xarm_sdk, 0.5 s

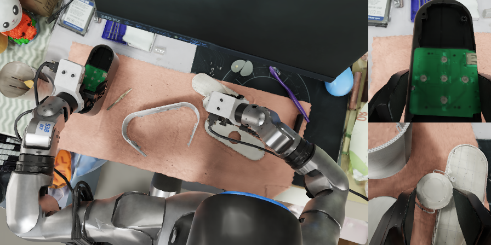R 249 39 33, 15 64 -75, 99 -10 11, 36. L 232 341 93, 68 -13 -72, -14 -99 5, 60. Camera 142 92 765, 6 1 -100, 23 -97 0
right.set_servo_cartesian([248.7, 38.5, 32.9, 171.3, -40.3, 90.1])
right.set_gripper_position(378)
left.set_servo_cartesian([232.1, 341.1, 93.1, 176.3, -43.7, -5.3])
left.set_gripper_position(625)

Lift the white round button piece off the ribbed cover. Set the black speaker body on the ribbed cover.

right.set_servo_cartesian([184.7, 9.7, 102.2, 179.0, -44.3, 91.2])
right.set_gripper_position(319)
left.set_servo_cartesian([245.1, 255.7, 135.7, 171.1, -54.3, -34.7])
left.set_gripper_position(469)
